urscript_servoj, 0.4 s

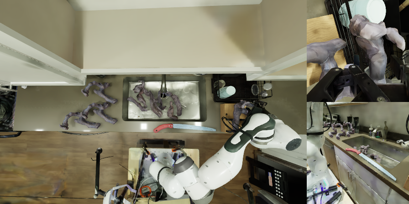R joints -32 15 -25 -89 39 119 32, 515 -519 248, 56 0 -83, 81 -17 55, 53. Camera 420 54 1150, 9 6 -99, 5 -100 -6
servoj([-0.5559, 0.2605, -0.4296, -1.5518, 0.6893, 2.0738, 0.5536])
rq_move(102)

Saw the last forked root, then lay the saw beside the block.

servoj([-0.5652, 0.2714, -0.4335, -1.5272, 0.6766, 2.0568, 0.5675])
rq_move(51)
